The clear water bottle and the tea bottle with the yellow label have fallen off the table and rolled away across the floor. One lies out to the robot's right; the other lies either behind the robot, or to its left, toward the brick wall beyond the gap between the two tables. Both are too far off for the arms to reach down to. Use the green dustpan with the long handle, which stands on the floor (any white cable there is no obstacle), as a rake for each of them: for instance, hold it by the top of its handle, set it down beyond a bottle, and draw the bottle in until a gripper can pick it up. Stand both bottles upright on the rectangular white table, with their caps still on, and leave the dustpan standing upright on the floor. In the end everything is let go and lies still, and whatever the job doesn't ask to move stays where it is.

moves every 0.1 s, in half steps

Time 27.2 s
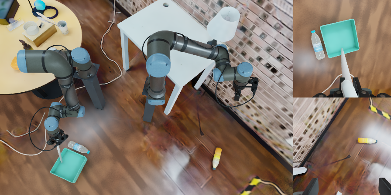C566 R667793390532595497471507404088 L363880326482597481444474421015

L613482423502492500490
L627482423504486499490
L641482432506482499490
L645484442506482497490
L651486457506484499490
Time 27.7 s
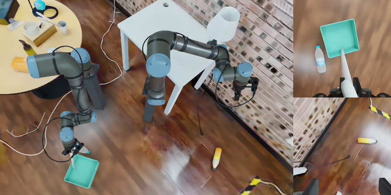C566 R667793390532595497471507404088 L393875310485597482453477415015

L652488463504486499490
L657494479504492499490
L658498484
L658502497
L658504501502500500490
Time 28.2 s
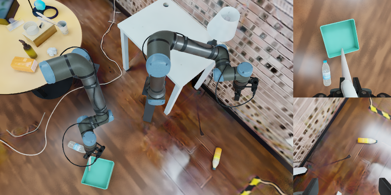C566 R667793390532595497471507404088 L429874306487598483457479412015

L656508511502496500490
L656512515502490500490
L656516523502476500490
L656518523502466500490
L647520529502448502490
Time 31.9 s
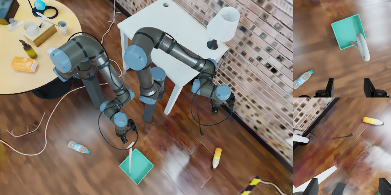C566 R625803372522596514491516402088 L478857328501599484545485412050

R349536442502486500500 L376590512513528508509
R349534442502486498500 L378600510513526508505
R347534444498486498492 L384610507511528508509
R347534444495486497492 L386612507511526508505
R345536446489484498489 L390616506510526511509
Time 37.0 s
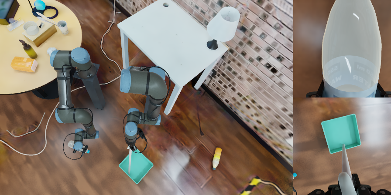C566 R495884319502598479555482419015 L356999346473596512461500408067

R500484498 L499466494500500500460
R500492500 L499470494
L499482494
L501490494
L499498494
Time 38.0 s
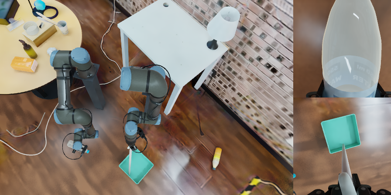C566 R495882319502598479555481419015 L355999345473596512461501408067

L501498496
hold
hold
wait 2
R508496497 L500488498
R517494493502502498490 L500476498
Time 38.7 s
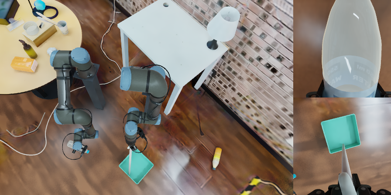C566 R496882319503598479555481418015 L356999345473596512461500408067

R542484485503502495490 L504444499
R560476480503500493490 L506422501
R591466473501486496490 L523386515504502497490
R609462470500474498490 L536370524509504494490
R636458466500464500490 L556358546515504490490
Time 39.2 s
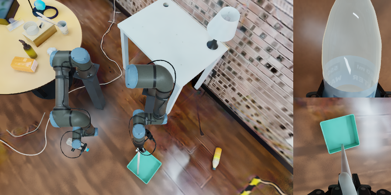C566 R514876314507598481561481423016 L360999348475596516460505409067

R648458464500462500490 L563362551516504489490
R660464464500462500490 L573368565518506487490
R660468464500464500490 L576372569520508489490
R661474470500468500490 L581378576522508486490
R661474470500472500490 L582380578522508488490
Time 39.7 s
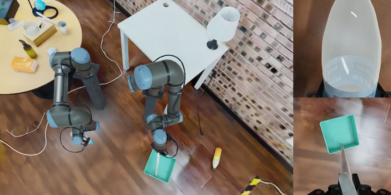C566 R549869306512598484580481443015 L377984362486594531457522413067

R662480476500478500490 L584384582520508489490
R664482475500480500490 L585386585520510489490
R663486482500484502490 L587388587522510488490
R664490485500486502490 L587390587523510490490
R664492489500492502490 L587392589523510492490
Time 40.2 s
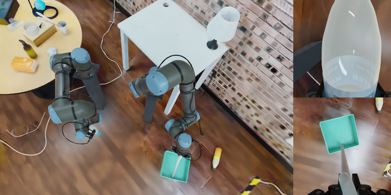C566 R586865301514598486587481454015 L397958381497588547453540421067

R665492491500494500490 L586394593521510493490
R665494495 L586394595523510492490
R664494500500496502490 L584394596523510492490
R665496504 L584396596523510494490
R665496504500500502490 L585396598521510494490
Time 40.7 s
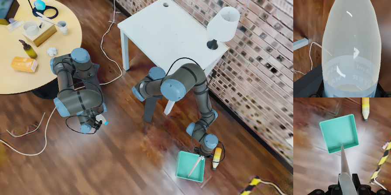C566 R624864300513598487588482457015 L416934402506578562450556434067

R665498507500504500490 L585396602521508494490
R664498510 L582396602521508494490
R663500516500506500490 L580398605519506495490
R665500518500506500490 L580400605519506495490
R664500522500508500490 L578400607519502493490
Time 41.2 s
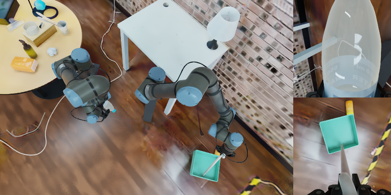C566 R661863303513598486586482453015 L435911426512567573450567446067

R664500524498508498490 L576400607519502491490
R661502529497508496490 L573400610518500489490
R661502532497508494490 L571400612518498489490
R660504537499508492490 L567400613518494485490
R663504540496510490490 L567400615516492483490
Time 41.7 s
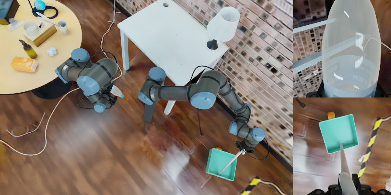C566 R698863310516597483582477447016 L452888451517555582458579455067

R648506541496508490490 L563400613512486476490
R636506539496506488490 L561398614512480472490
R607506533496504490490 L559396612507470458490
R590506530496504490490 L559396612504464451490
R558504521497504494490 L553400603496460438490
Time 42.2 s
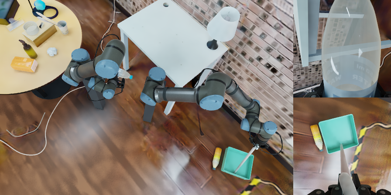C566 R724864317523595480577469444016 L466865476514546588493589455067

R539504514 L548406594493462434490
R517502505 L541416578488464429490
R509500503 L540424571486468429490
L539428563482472426490
L540428558480476426490
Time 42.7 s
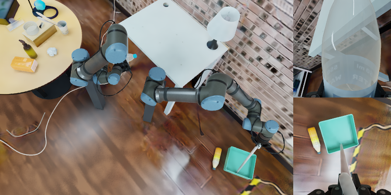C566 R728865318524595479576469444016 L476846493517547587552570451067

L543422564484478426490
L546420570486480427490
L544428574492482438490
L542438570496486448490
L529458552498490466490
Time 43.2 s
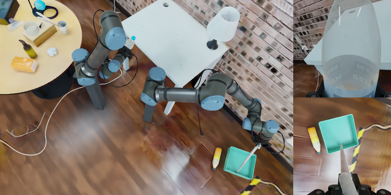C566 R728865318524595479577469444016 L486831508528543586585531457067

L518472538500494478490
L508488515501498492490
L503496508
hold
hold
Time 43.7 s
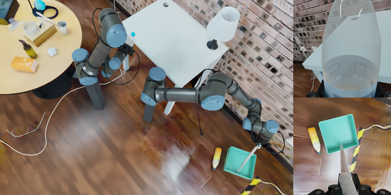C566 R728865318524595479577469444016 L487828512529541586587526458067

hold
L506494509499498496490
L509486519500496490490
L524470547503492479490
L533460566504490473490
L549448601505488469490
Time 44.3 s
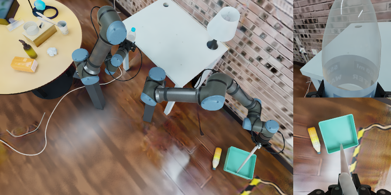C566 R728865318524595479577469444016 L492823521530536588592515463067

L556444621507488468490
L564450642508486474490
L565462648505486481490
L563482652502486489490
L562494654501488494490
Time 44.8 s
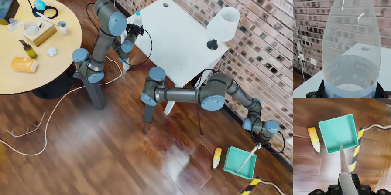C566 R728865318524595479577469444016 L506814553526528593596501473067

L561516650500488498490
L558526647498490500490
L548536622496492501490
L539536601496494501490
L525530567
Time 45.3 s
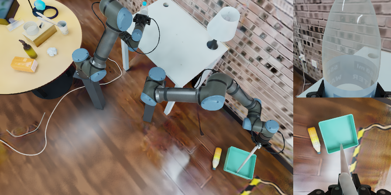C566 R728865318524595479577469444016 L517820581519529594598500480067

L518522546
L507510519
L504506510
hold
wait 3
R500510502498500498490 L500512500
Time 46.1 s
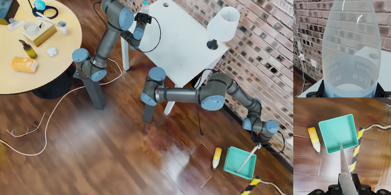C566 R728865318524595479577469444016 L519822585519529594598500480067

R501518504 L500524500
R499544506 L500542500
R497564507 L500548500
R491586508 L500540500
R487592508 L500524500
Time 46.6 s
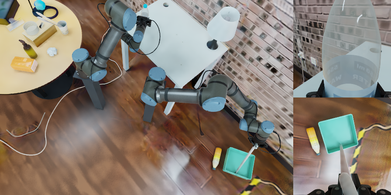C566 R728876319525594478576467444016 L519831585519530594598500480067

R472576513 L500510500500498500521
R460552517 L500506500500498500521
R435524527503508506490 L500504500500498500521
R424502533503516508490 L502506498500500500517
R402494546504520510490 L498502490
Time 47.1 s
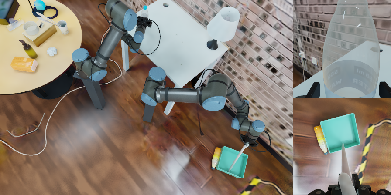C566 R715885325520596478574471439016 L519832585518529594598500481088

R389496553504518510490 L497498480
R382496560503514508490 L491492455
R384496561503512506490 L489486435
R385498565502508502490 L484472415
R387498565502508502490 L483462410502502500500
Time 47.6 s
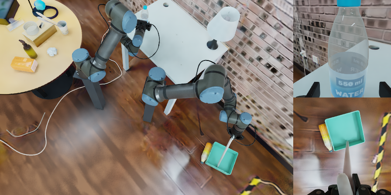C566 R689885339513597479569476432016 L516829573518529594598500481088

R387496567502506500490 L484454415506504499500
R388496569500506502490 L486456425508504497500
R391498566 L490468449506504497500
R397498565500504500490 L492478465
R414498555 L498490486
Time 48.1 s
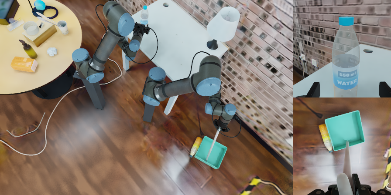C566 R665884353512597479566476429016 L514821560521525594598499478088

R427498548 L501494492
R454498530
R467498522500502500490
R487498508
R492500503
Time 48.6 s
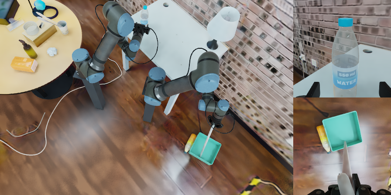C566 R656884359512597479566476428016 L514821559521525594598499478088

hold
hold
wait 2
R508498497
R515498493498498502490
R540494485
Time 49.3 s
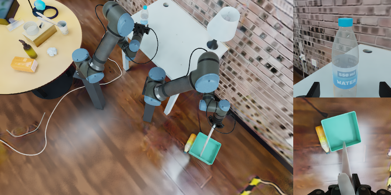C566 R659883359512597478566476429015 L514821559521525594598499478088

R555494479499496504490
R586494466500500502490
R600494455
R622498442500504502490
R631500434
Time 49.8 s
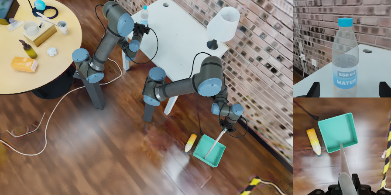C566 R680882349510597478566477429016 L514821559521525594598499478088

R636504425503504504490
R633502420
R621502420505504505490
R611502421503504506490
R589506437501500508490
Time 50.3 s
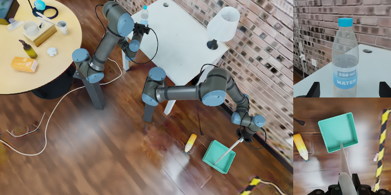C566 R709882331506598480565481426016 L514821559521525594598499478088

R575510449497496507490
R546520472497494507490
R532526483497494505490
R510528498
R504524501
